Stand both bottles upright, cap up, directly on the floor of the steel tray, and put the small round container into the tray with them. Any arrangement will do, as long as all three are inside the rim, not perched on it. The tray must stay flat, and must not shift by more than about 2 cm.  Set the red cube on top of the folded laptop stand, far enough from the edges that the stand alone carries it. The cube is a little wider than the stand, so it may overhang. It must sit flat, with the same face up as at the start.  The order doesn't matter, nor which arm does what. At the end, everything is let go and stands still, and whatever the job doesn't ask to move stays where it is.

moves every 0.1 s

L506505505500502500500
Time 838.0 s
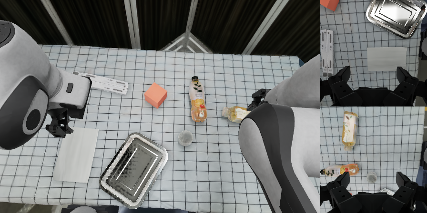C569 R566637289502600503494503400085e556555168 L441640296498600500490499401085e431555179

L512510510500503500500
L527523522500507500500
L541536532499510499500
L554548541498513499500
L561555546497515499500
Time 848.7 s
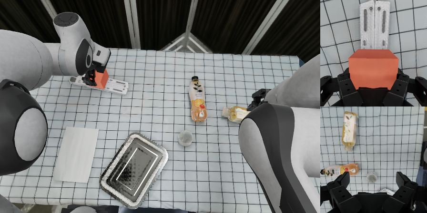C569 R566637289502600503494503400085e556555169 L435698360500600500478500403065e434565266

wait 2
R496507501 L500504498
R492514501500501500500 L500507498
R481532503499503500500 L500506499500500500521
R470549503499505501500 L499505500500500500521
R460565504498507501500 L500504501501500500521
R454575504498508501500 L500504501501500500513
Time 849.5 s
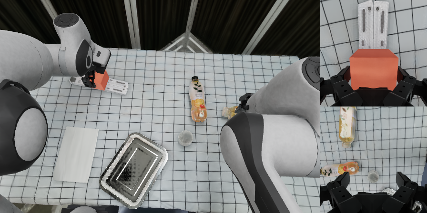C569 R559648291501600504491504401085e556553173 L435699359500600499478499403082e434565266

R452578504497509501500 L500496501501500500505
R451579505497509501500 L500488501
R450578506497510501500 L500466501
R450578506497510501500 L500445501
R452578506497509501500 L500427500
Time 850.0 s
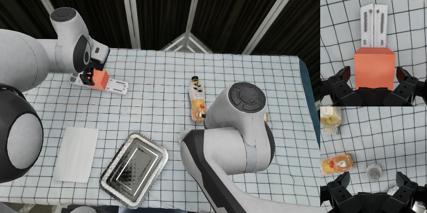C569 R542674293502600503481503402085e555548193 L435691360500600499478499403085e434563262

R454578505496509502500 L500417500
R463567504496507502500 L500429499
R471556504497506502500 L500446498
R481536505498504501500 L500471499
R488520506499503501500 L499490500
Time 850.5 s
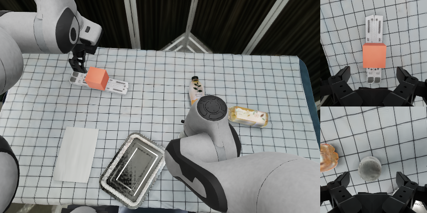C569 R532694293500600501474501403085e552548216 L435668359500600501478501403085e434555250

R492510505
R495504504 L500505502
R496503503 L500505502
R497503502 L499504503
R497503501 L499504503
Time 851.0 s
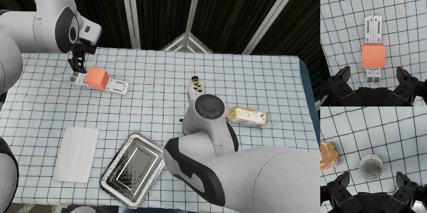C569 R530695294500600501473500404085e552548219 L435668359500600500478500403085e434555250

R498503501 L500503503
R499503500 L500501504
L500500504
L500499503
L500499502
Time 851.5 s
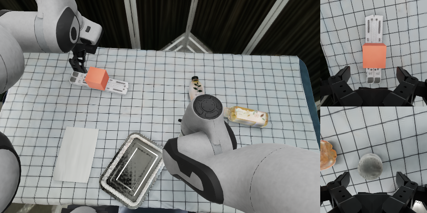C569 R530696294500600500473500404085e552549221 L435669360500600500478500403085e434556251

hold
hold
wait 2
R502510503
R503522505
R503533504
